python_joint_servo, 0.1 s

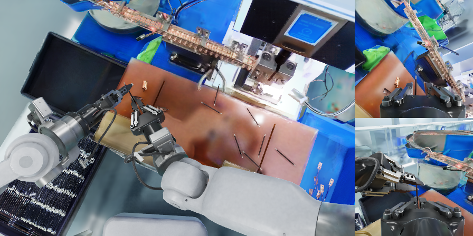R joints -141 -55 83 111 102 13 35, 588 44 100, 76 51 -40, 56 -83 -1, 4. L joints -11 -36 54 -109 -143 -9 -29, 613 59 113, 74 -48 -48, 10 -63 77, 23. Camera 348 -90 771, 27 1 -96, 5 -100 0
right.servo_j([-2.462, -0.966, 1.457, 1.932, 1.781, 0.218, 0.611])
right.gripper.move(0.004)
left.servo_j([-0.187, -0.622, 0.951, -1.906, -2.496, -0.160, -0.509])
left.gripper.move(0.023)

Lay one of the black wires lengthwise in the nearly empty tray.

right.servo_j([-2.461, -0.965, 1.457, 1.933, 1.780, 0.220, 0.612])
right.gripper.move(0.000)
left.gripper.move(0.019)
